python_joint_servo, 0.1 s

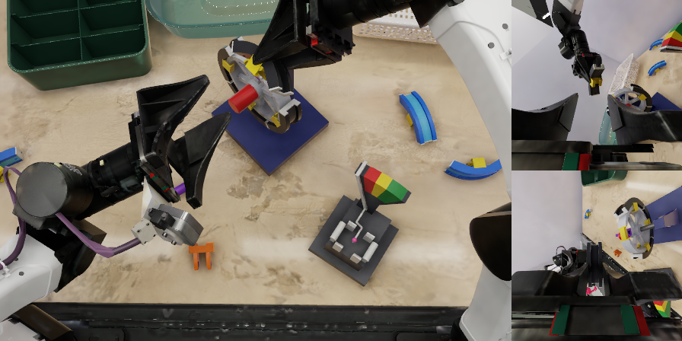R joints 25 112 126 -70 -43 32, 334 -9 307, 8 79 -61, 15 -61 -78, 30. L joints -30 67 23 63 37 58, 272 59 295, 36 -90 26, -23 -35 -91, 61. Camera -2 -2 848, 33 1 -94, 1 -100 -1
right.servo_j([0.429, 1.963, 2.201, -1.213, -0.749, 0.551])
right.gripper.move(0.030)
left.servo_j([-0.522, 1.166, 0.408, 1.097, 0.643, 1.018])
left.gripper.move(0.061)

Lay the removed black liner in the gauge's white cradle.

right.servo_j([0.383, 1.864, 2.025, -1.053, -0.956, 0.756])
right.gripper.move(0.016)
left.servo_j([-0.536, 1.195, 0.443, 1.128, 0.655, 1.051])
left.gripper.move(0.062)
